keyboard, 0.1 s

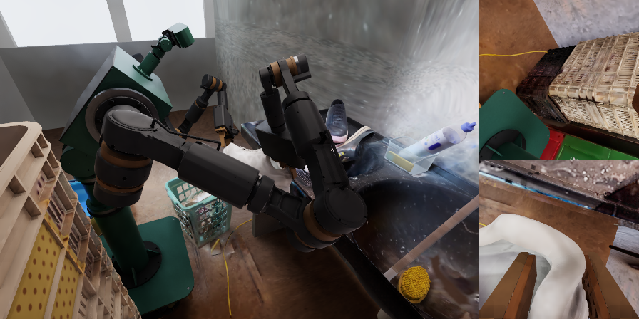R 142 402 521, 31 95 5, 60 -16 -78, 21. L -54 479 786, 9 60 -79, -24 -76 -60, 72. Camera 499, 0 57 83, 100 0 0

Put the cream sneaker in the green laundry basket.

R> a13 f14 w20 q2 x21
